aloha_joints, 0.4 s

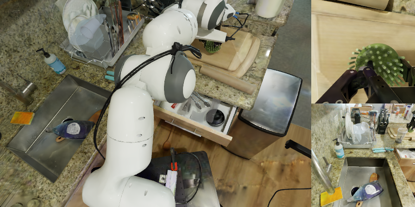R joints -21 46 -16 -71 13 121 -9, 656 -412 252, 8 -5 -100, 51 86 0, 46. Camera -30 -154 983, 49 7 -87, -12 -98 -15
[-0.375, 0.807, -0.273, -1.236, 0.230, 2.110, -0.154, 0.51]

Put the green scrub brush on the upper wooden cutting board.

[-0.416, 0.991, -0.253, -1.031, 0.253, 2.095, -0.130, 0.06]
